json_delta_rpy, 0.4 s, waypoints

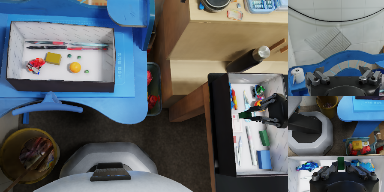R 236 -405 228, 2 37 -93, 100 -3 0, 17. L 414 325 327, 93 -27 -26, -28 -96 0, 90. Camera 153 0 906, 21 -14 -97, -4 -99 13

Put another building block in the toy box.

{"right": {"position": {"x": -3.8, "y": 0.3, "z": -118.3}, "rotation": {"roll": 0.0, "pitch": 0.6, "yaw": 0.0}, "grip": 0.00}}
